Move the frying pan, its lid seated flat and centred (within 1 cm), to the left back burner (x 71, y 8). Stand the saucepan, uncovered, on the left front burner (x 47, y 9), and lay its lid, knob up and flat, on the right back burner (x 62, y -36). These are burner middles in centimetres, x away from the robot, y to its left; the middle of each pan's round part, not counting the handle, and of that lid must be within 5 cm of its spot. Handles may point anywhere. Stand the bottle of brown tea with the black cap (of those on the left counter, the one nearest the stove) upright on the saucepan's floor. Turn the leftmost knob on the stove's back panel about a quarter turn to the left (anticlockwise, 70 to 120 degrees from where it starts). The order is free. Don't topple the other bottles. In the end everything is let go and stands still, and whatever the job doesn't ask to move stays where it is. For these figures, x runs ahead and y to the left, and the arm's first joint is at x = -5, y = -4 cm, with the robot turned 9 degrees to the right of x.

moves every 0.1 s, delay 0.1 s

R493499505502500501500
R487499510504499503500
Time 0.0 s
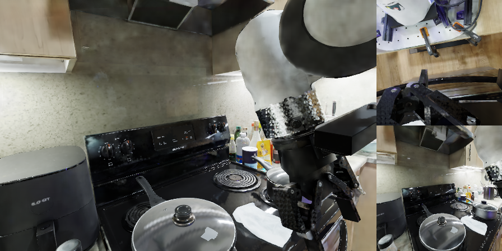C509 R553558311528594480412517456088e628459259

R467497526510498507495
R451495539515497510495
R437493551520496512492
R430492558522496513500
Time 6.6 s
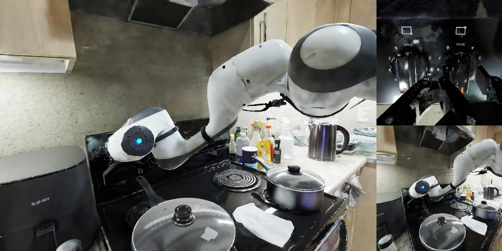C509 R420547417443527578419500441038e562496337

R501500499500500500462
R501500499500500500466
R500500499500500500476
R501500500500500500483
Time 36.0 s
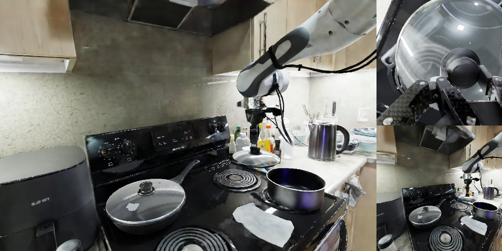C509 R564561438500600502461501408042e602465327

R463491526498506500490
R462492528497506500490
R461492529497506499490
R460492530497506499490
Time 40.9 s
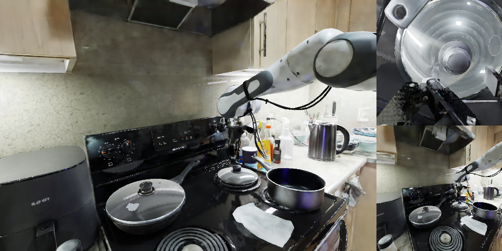C509 R550579460501600500454501411060e594488350

R541462478496499503500
R562482468494499504496
R577495460493498505500
R584501453493497505494
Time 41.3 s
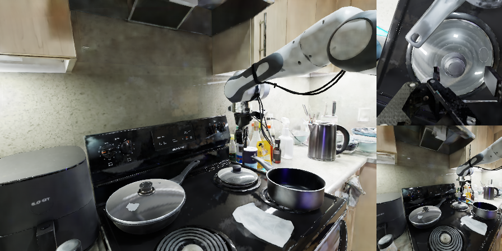C509 R562567456500600497452498412058e599480345

R584501450494497505500
R578500451495497505500
R572499454497497505500
R559499461498497505500
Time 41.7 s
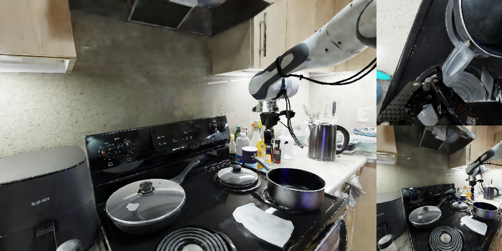C509 R587568444497599488452488413054e608472338

R549499468499497505500
R533499477500497504500
R521499484501497503500
R510498490502497503500
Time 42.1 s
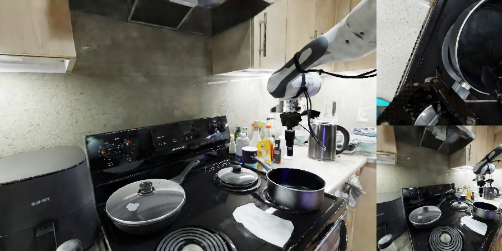C509 R604568435495599484452483414054e613467332

R504498495503497503500
R502497498503498503500
R502497499503498503500
R502498500503498502500
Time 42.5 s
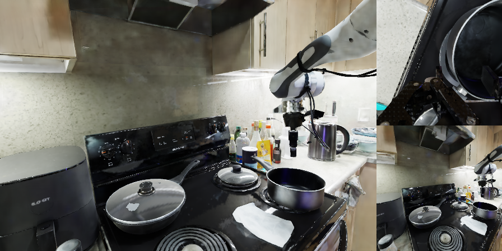C509 R604568434495598483453483414054e613466331

R502498501503498502500
R502498500503498502500
R502498500
hold
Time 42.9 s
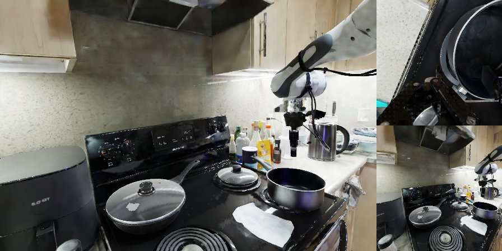C509 R605568434493599486454484412054e613466329

hold
hold
hold
hold
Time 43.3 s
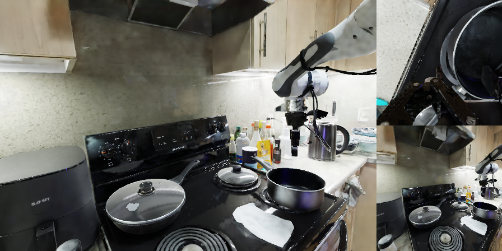C509 R605568434493599486455484412054e613465329

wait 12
R498515500
R498529498
R498539496
R498540494
R499535494
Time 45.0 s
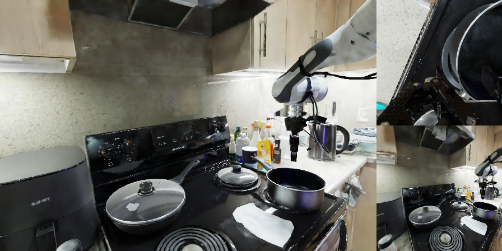C509 R604575434493599486455484412054e613466331

R499522495
R500516496
R500513496
R500512496
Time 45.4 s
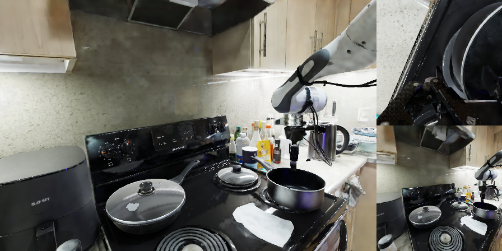C509 R604583433492599486455484412054e613468333

R500512496
R500512496
R500512496
R500511496
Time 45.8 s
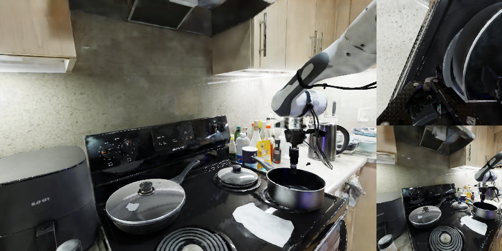C509 R604586432492599486455484412054e613468334

R500511497
R500508497500500499460
R500505498500500499460
R501502498500500499460
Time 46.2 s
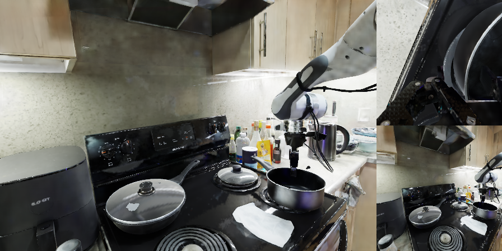C509 R603588432492599486455484412045e613469334

R501501498500500499460
R502501498500500499471
R502501498500500499481
R502501498500500499491
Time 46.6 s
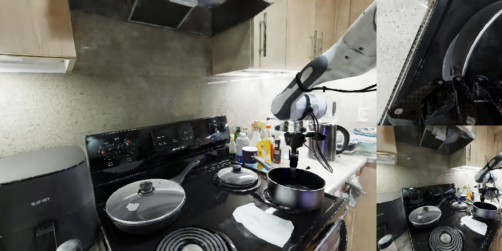C509 R603589432492599486455484412009e613469335

R502501498500500499492
R502501498500500499492
R502501498
R502501498
R502501498
R502501498
R502501498
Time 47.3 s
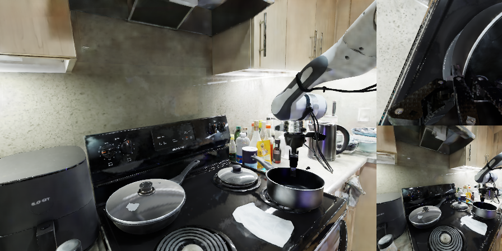C509 R603589432492599486455484412008e613469334

R502501498
R502501498
R502501498
R502501498
R502501498
R502501498
R502501498
R502485498
R502469498
R496458493499502500492
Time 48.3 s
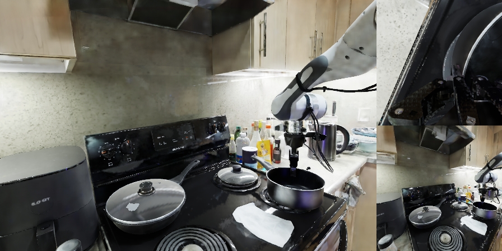C509 R604588432493599486455485412008e613468334

R488448489499504501492
R474452481500506501492
R464460474500508502492
R459470469500509502492
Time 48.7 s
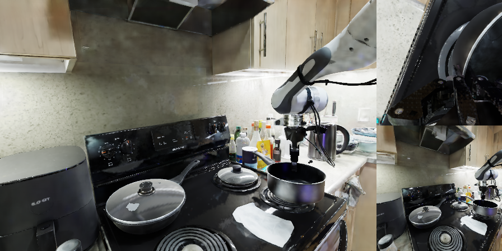C509 R602581429495599486452485413008e612466329

R456477466500510503492
R455480466500511503492
R455481468501511504492
R464481477502509504492
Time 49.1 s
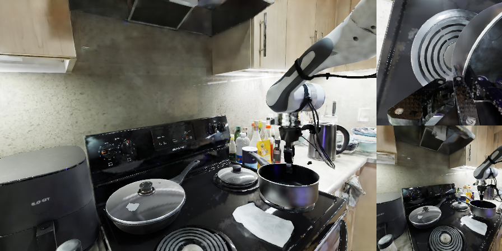C509 R592579419495599485445485418008e609462322

R463481478503509504492
R462481477503510504492
R457481474503511504492
R463481480502509504492
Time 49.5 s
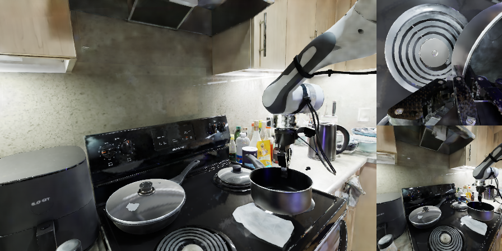C509 R583580411494599486438485423008e608459316

R462480479502509504492
R461480478503510504492
R457481475503511504492
R463481480503509503492
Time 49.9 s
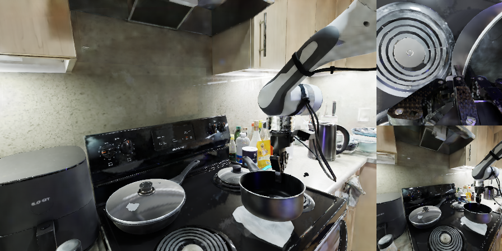C509 R573580402492599487431485429008e606457310

R461480479502509503492
R460480479502510504492
R456480477503511504492
R463480482503509504492
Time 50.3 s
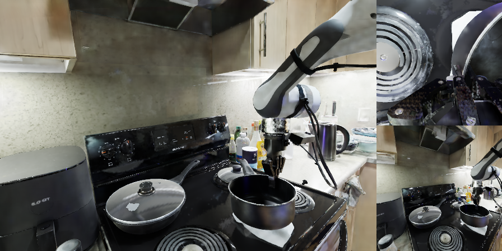C509 R565580395492599487426485434008e605456305

R461480480503509504492
R460480479502510504492
R456480476502511504492
R462480482502509504492
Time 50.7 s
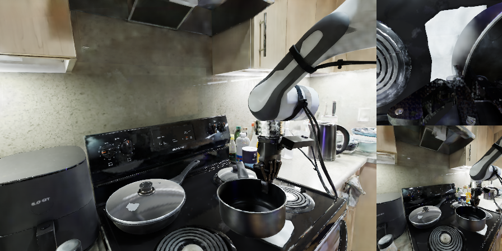C509 R557580387491599488421486441008e604455300

R460480481503509504492
R459480480503510504492
R454481477503511504492
R461481482502508504492
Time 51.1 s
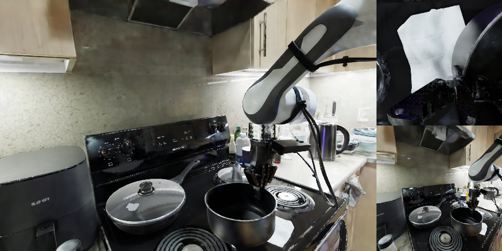C509 R548580379490599490416486447008e603454296

R460480480502509504492
R458480480502510504492
R454480477502511504492
R459480482502508504492
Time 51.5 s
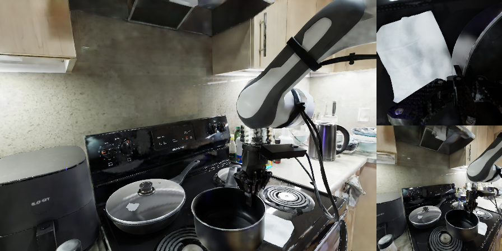C509 R539580371490599491412487454008e602454292

R458480480502509504492
R457481479502510504492
R453481476502511504492
R459481481502508505492
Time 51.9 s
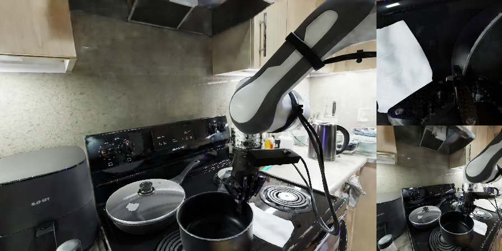C509 R531580364490599493409488462008e601454290

R466490487501506505492
R473497493501505505492
R477502497501505504492
R476504498500504504492
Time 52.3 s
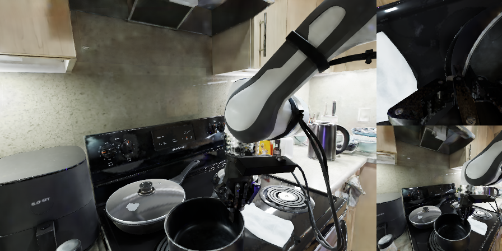C509 R525583358489599495407488467008e600454289

R476499500500503504492
R477498502500502504492
R478496505501502504492
R479495505501501504492
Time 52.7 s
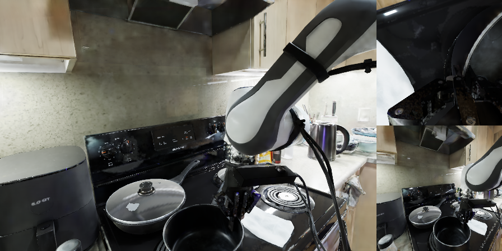C509 R524587357488599494406487468008e599454292

R480495505501501504492
R482497504500501503492
R483499503500501503492
R483501502
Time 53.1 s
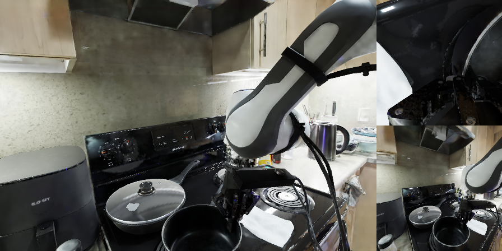C509 R523588357487599495406487468008e599455293

R483499502499501502538
R484498501499501502538
R484498501499501502536
R484497502499500502526
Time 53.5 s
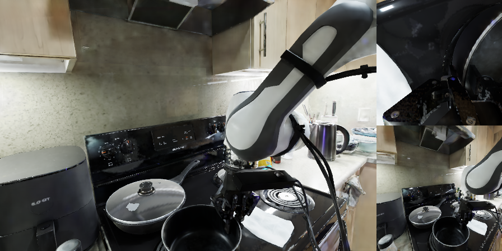C509 R523589358487599496406486469025e599455294

R485495502499500502516
R485494502499500502507
R485494503
R488495503
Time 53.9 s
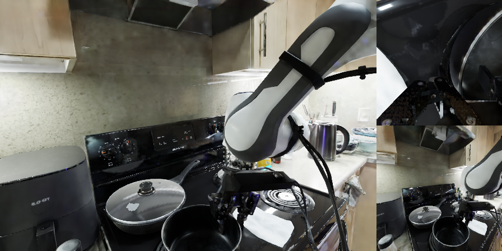C509 R521589358486599496406485468046e598455294

R493498502
R498499501
hold
R502500499
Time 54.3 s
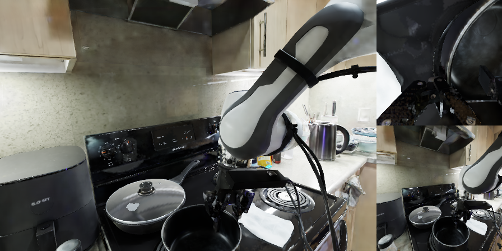C509 R519588358485599496406484469047e598455296

R503499498
R502499498
R501499498
R501498499
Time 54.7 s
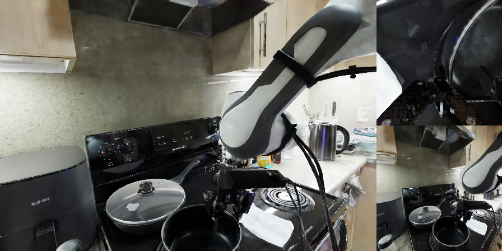C509 R519588358485599495406484470047e597455296

hold
R501499500
R502499500
R502499500
R502499500
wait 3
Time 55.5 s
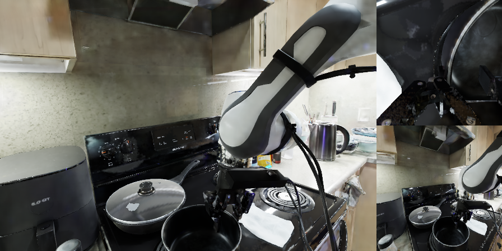C509 R519588358485599494406484469047e597455296

hold
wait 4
R502495500
R503489501
R505471502
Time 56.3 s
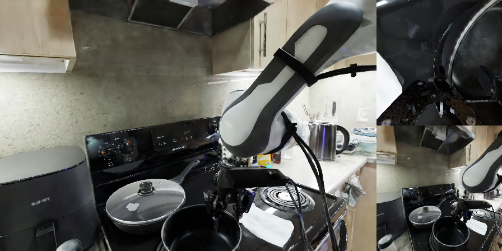C509 R519587358485599494406484469047e598455294

R507456503
R497445500
R487440496502499500500
R465446485502497499500
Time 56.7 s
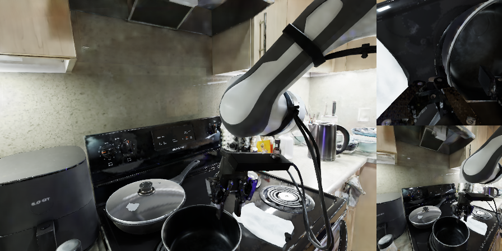C509 R520577358486599494406485469047e601454287

R446455476502497498500
R430464469502497497508
R422469468501497496508
R419473469501497495510
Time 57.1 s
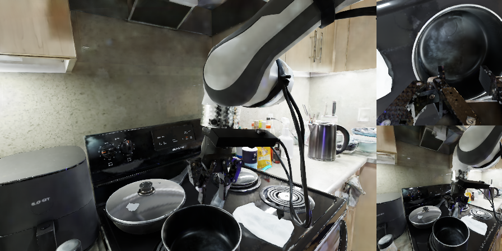C509 R507562350487599496408487463052e601454281

R416476472500497495500
R413481474499498496507
R411486475499498496500
R408491475498498496509
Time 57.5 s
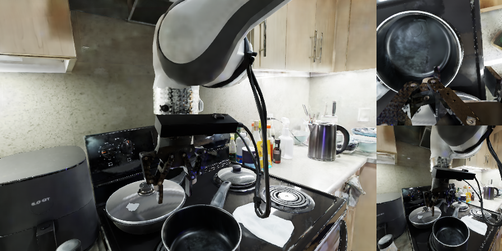C509 R486553338492600500410493457061e596455289

R406496474498497496505
R408501475498498496509
R410506477498498496500
R421509482498500497506
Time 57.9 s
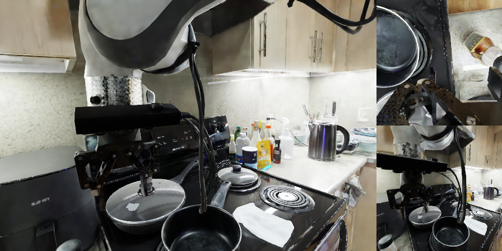C509 R464548327497600501413498450071e583461303

R431511487498501497500
R447513495499502498500
R459513500500503498500
R471513504500504498500
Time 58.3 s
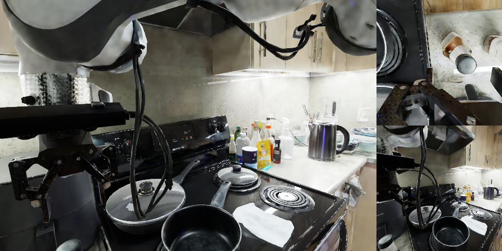C509 R448547320499600499415499447075e569470311

R480512506501504499500
R485512507501504499500
R489513507502504499500
R490513507502504499500
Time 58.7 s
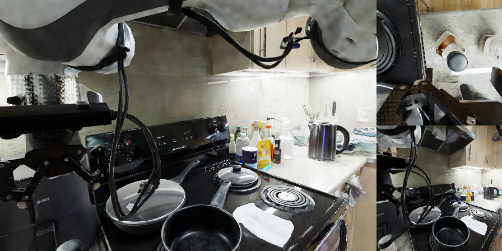C509 R445547320499600498416498447075e565474313

R490514506503504499500
R491513505502504499500
R493509503
R496504502
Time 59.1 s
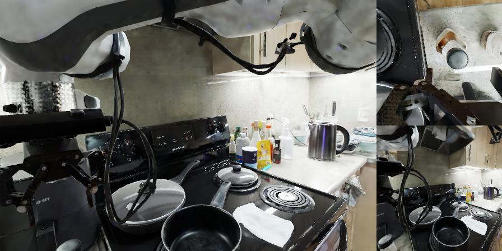C509 R443550321500600500414500449075e563476313

hold
R501497501
R502497500
R503498499
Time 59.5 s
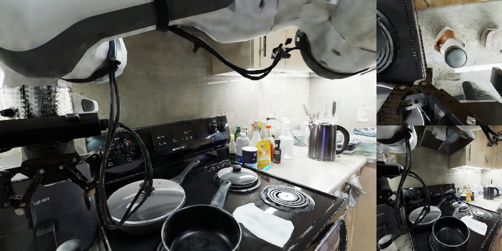C509 R442551322500600500413500450075e561477313

R503499499
R503499499
R503499499
R503499499
R503499499
R503499499
R503500499
R503501499
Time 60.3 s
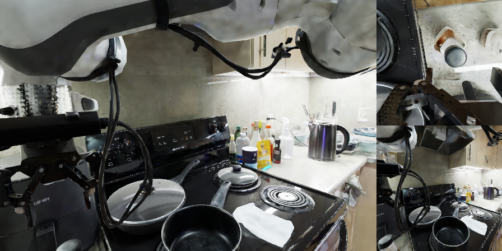C509 R442550322500600500413500450075e561477313

R502501500
hold
hold
hold
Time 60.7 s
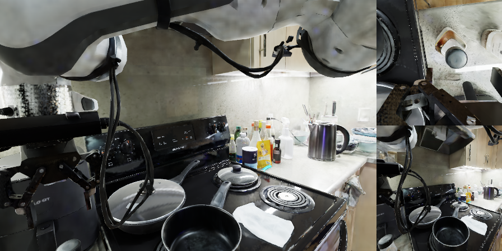C509 R442550321501600500414501450075e562477313

hold
R500515501
R500527500
R498534499
R497527499
R495524499
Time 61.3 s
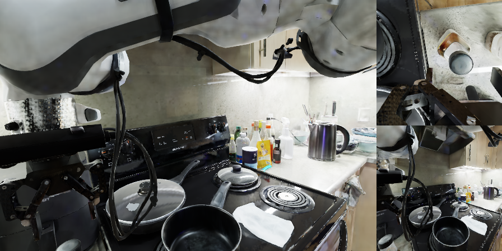C509 R444557321502600500414502450075e562477313

R493521499
R492520500
R492519500
R491518500
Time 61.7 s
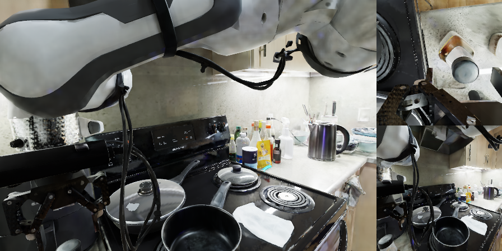C509 R445562321502600500413502450075e562477314

R490516499
R490515499
R490515500
R490515500
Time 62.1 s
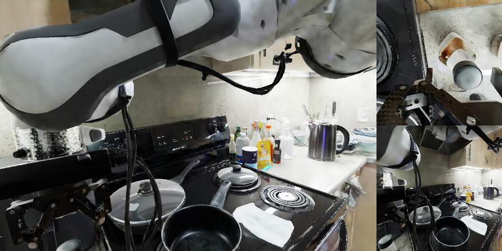C509 R445566321502600500413502450075e561478314

R490512500500500503460
R489509500500499503460
R490506500500499502460
R490505500500499502460
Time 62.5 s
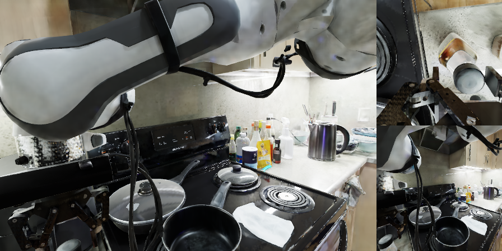C509 R445568321502600500413502450056e561478314

R490504500500500502460
R491505500500500502460
R491505500500500502460
R492504500500500501460
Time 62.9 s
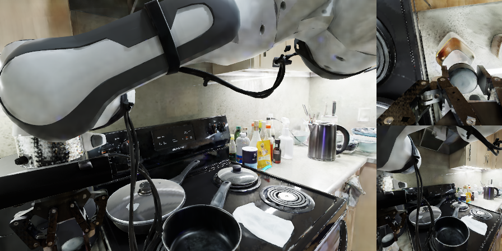C509 R444568321501600500413501450040e561478314

R493504499
R493504499
R494504499
R494504499
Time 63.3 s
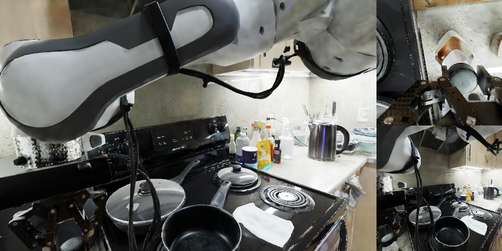C509 R444568321501600501414501450040e561478315

R495504498
R495504498
R495504498
R495504498
R495504498
R496504497
R496504497
R496504497
R496483497
R496462497
R497442497
R498424496
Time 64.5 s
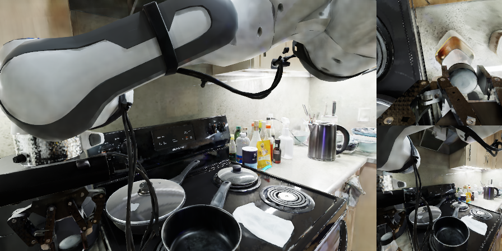C509 R442565322500600501413501450040e561478314

R500413495
R503429493
R505428492
R510430494498497500490
